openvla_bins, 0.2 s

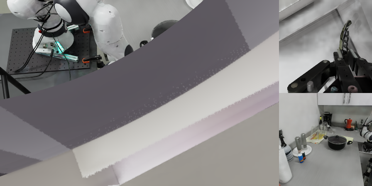R -122 58 1276, 9 30 95, 100 1 -10, 15. Camera 1100, 0 -38 -92

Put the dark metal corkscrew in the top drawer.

127 135 136 128 127 133 0
